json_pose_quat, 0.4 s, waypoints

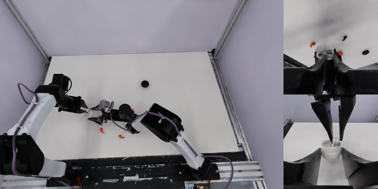R 287 212 104, 13 98 12, 99 -14 9, 49. L 300 243 130, 19 -11 -98, 95 -22 21, 16. Camera -83 -31 918, 50 -2 -86, -4 -100 0
{"right": {"position": [0.287, 0.212, 0.104], "rotation": [0.468, -0.476, -0.459, -0.586], "gripper": 0.049}, "left": {"position": [0.300, 0.243, 0.130], "rotation": [0.102, 0.781, 0.614, 0.040], "gripper": 0.016}}

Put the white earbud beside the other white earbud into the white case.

{"right": {"position": [0.286, 0.213, 0.102], "rotation": [0.468, -0.480, -0.461, -0.582], "gripper": 0.007}, "left": {"position": [0.298, 0.241, 0.122], "rotation": [0.103, 0.775, 0.623, 0.025], "gripper": 0.000}}
